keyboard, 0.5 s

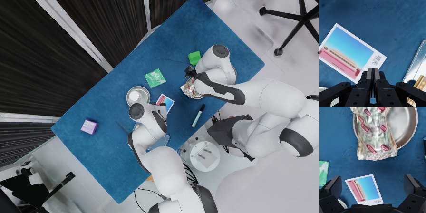R 167 1335 256, -22 95 -21, 69 0 -72, 80. L -17 1373 91, 25 97 1, 4 0 -100, 1. Camera 1496, 0 99 10, 100 0 0

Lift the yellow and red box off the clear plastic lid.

L> a35 s26 k1 e11 l1 z55
